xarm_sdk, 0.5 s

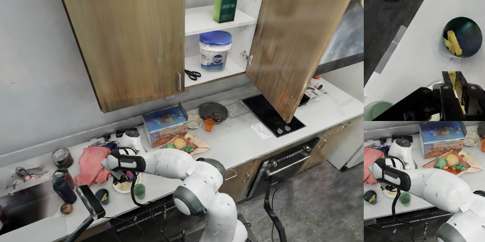R 502 363 174, -8 43 -90, 84 52 18, 11. Camera -202 247 1251, 66 -26 -70, -36 -93 0
arm.set_servo_cartesian([502.4, 362.8, 173.7, 168.9, -23.7, 126.1])
arm.set_gripper_position(109)

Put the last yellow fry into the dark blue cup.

arm.set_servo_cartesian([510.8, 437.4, 162.1, 171.1, -27.9, 121.1])
arm.set_gripper_position(0)
